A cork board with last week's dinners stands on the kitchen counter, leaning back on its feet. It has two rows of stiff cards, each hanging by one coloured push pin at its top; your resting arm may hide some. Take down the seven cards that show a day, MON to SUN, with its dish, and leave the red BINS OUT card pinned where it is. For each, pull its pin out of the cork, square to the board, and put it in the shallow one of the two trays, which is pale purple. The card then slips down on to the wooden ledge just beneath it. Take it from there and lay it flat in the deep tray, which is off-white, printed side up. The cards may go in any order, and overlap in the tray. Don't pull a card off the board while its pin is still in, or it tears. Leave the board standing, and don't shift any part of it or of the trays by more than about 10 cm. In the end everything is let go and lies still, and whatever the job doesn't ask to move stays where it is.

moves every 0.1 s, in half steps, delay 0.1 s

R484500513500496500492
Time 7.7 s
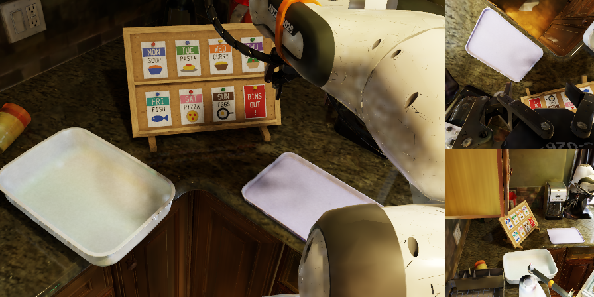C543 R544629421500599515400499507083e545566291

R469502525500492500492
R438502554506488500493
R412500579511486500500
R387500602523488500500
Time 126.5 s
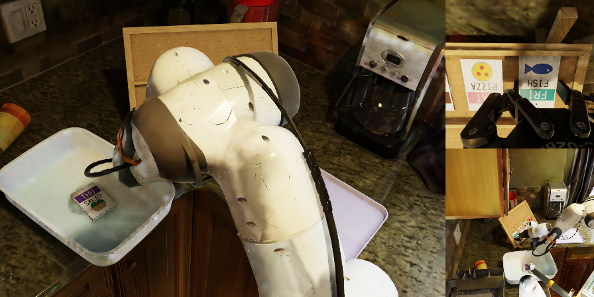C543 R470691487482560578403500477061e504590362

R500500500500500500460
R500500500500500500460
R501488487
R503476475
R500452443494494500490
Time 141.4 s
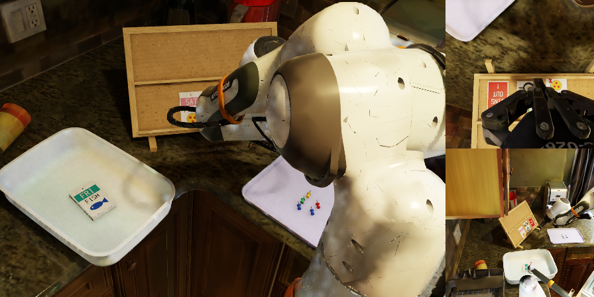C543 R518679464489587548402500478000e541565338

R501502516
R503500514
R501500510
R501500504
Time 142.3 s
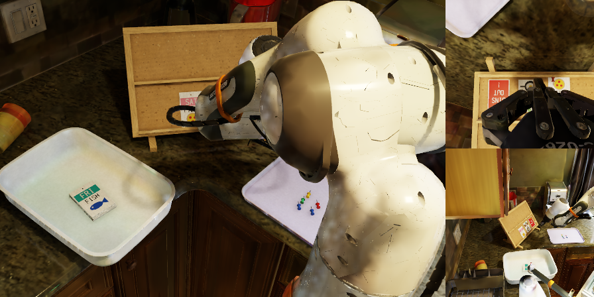C543 R519679467490587549402501479000e540566340

R467512513508500503527
R439530530523502506525
R417546541533504507516
R407566551540502508507
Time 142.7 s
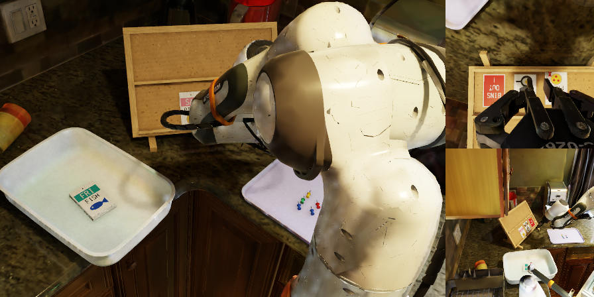C543 R514679470488583555402500479024e537568343

R407578557541498510500
R429580559534498508500
R455572565525498508500
R473552564517500506500
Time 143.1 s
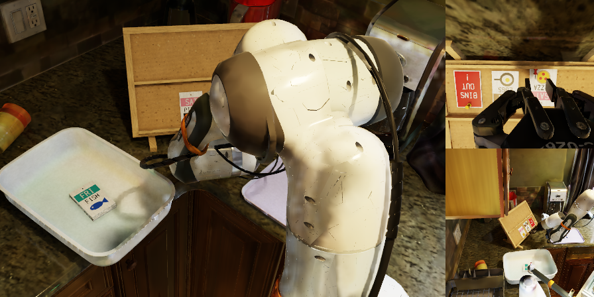C543 R501689476485570570403501478028e527575357

R483534557510500504500
R486516540
R486502523
R487494513
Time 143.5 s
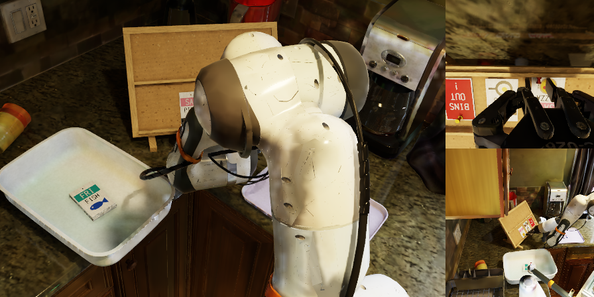C543 R499696483485566574402501479028e523583366

R489494506
R490494501
R492496500
R494498500
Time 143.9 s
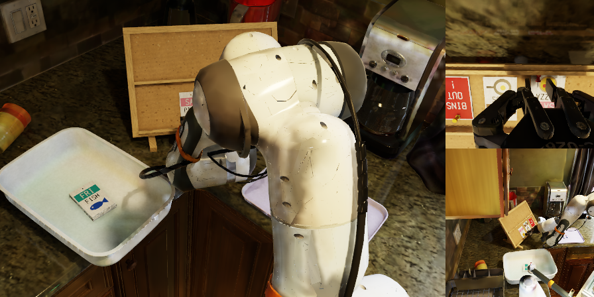C543 R499696484484565574402501479028e523584367

hold
hold
hold
hold
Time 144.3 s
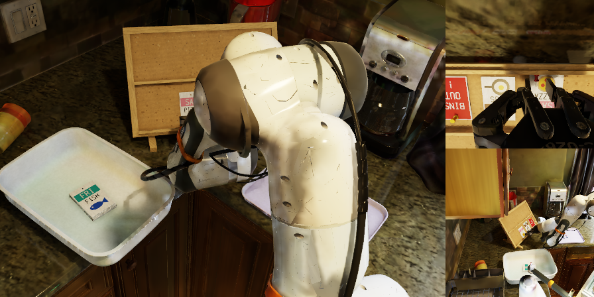C543 R498695484483565574402500478028e523584367

hold
R499504504
R499508507
R499510510
R499512513
R499510510500500500492
R500508508500500500492
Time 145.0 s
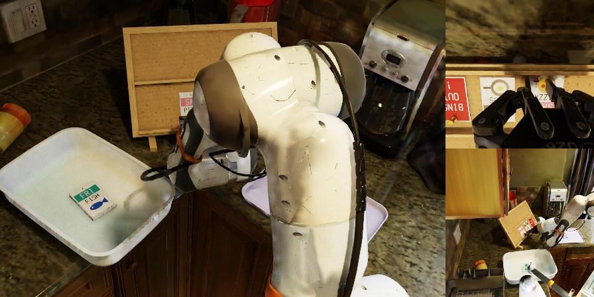C543 R498696485483565574403500478027e523584368

R500506506500500500487
R499504504500500500493
R499502501500500500482
R499502501500500500487
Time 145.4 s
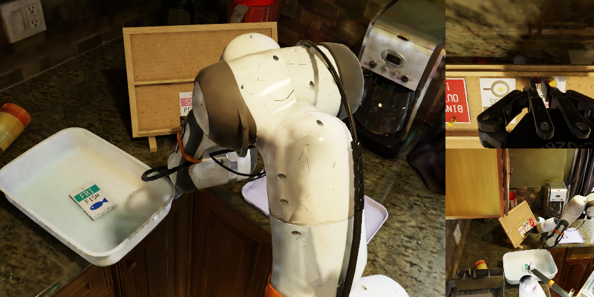C543 R498697486483565574403500478012e523585368

R499502501500500500489
R499502501500500500492
R497500500500500500492
R497500500500500500492
R500496497
R500492494
R501486490
R501480484
R504474479
R504470473
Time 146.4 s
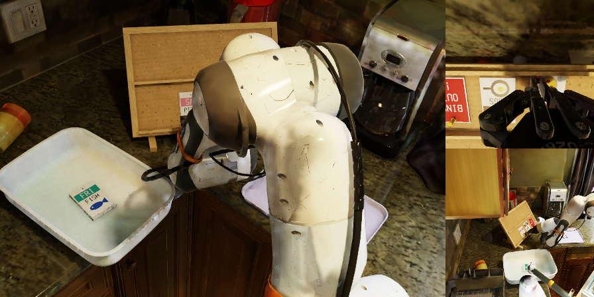C543 R498696486483565574403500478008e523585368

R506472472
R507478470
R507484470
R507488473
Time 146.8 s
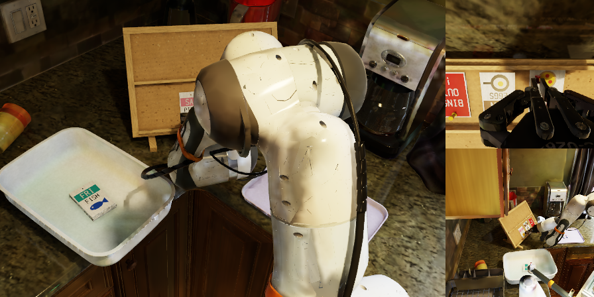C543 R497694486483564575403500478008e523584367

R507490473
R506490475
R506490477
R506492483
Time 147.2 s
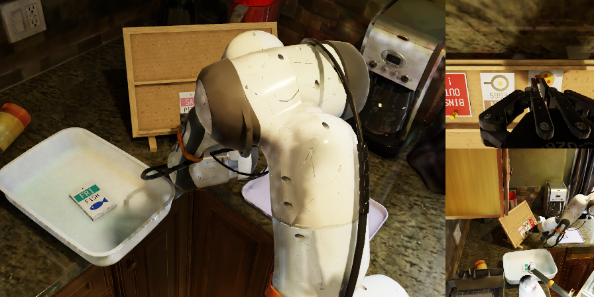C543 R497693484482564575403499478008e524583366

R507496490
R506500497
R504504501
R501504504
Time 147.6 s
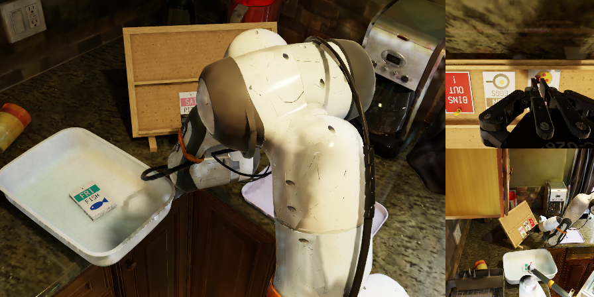C543 R498692482483565574403500478008e524581364

R500504506
R499502504
R497502506
R497502506
R497502506
R499502507
R500502506
R500502506
R500502506
R500502506
R500502506
R500502506
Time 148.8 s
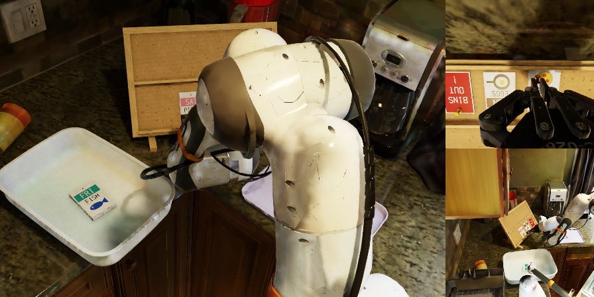C543 R498692482483565574403500478008e524581364

hold
hold
hold
hold
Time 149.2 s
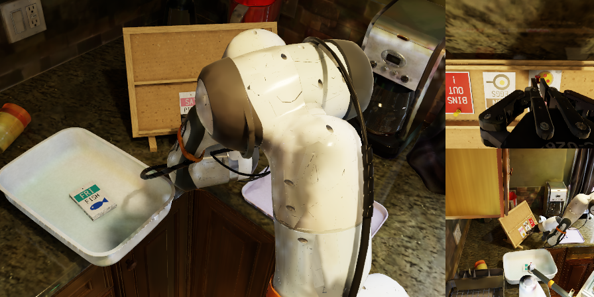C543 R498693483483565574403500478008e524581364

hold
R514486475
R527472450497502500492
R564462417483502497492
R593454384472502494492
R622456364456504493492
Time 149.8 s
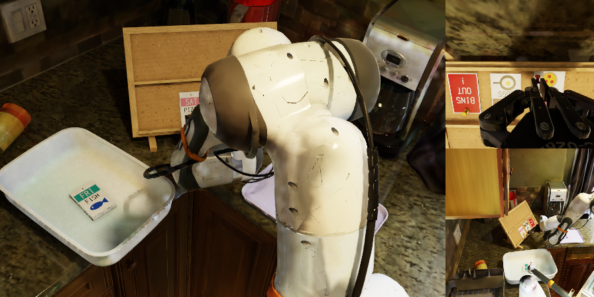C543 R503692480485568572402500480008e527579361

R638458353446506492492
R651470351443512492492
R648480354442516493492
R640500363442520496492
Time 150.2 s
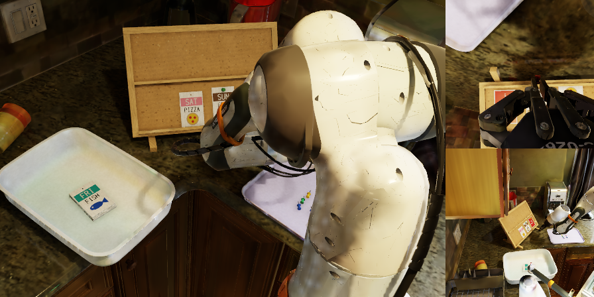C543 R522689467492583555401501485008e538569347

R640516374443526497492
R633536392453528499492
R627550409460530500492
R602562432476524499492
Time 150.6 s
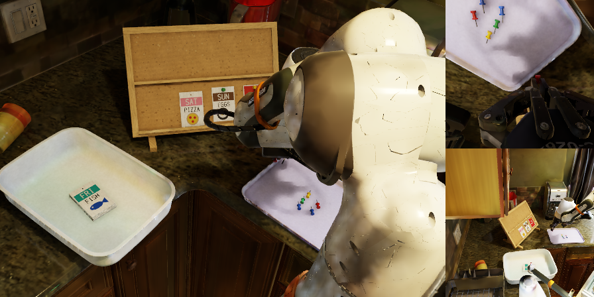C543 R547691448499597526400499501008e546565335

R579570449487520499492
R547570465493512499492
R523568477497508500492
R508546489
